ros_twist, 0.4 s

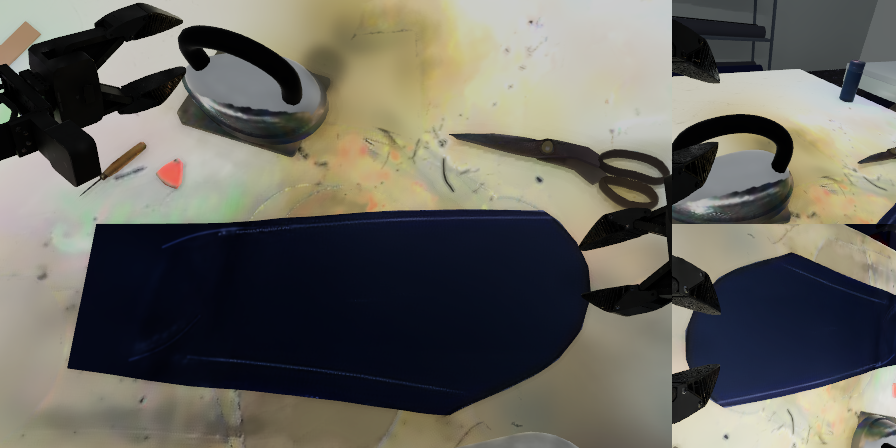R 378 -172 75, 2 64 -77, 100 -2 0, 51. L 612 292 201, 61 -65 -45, -44 20 -88, 59. Camera 157 -3 849, 34 14 -93, 4 -99 -14

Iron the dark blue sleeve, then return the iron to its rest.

right_twist: {linear: {x: 0.000, y: 0.000, z: 0.000}, angular: {x: 0.00, y: 0.00, z: 0.00}}
right_gripper: {position: 0.050}
left_twist: {linear: {x: 0.000, y: -0.001, z: -0.001}, angular: {x: 0.00, y: 0.00, z: 0.00}}
left_gripper: {position: 0.060}
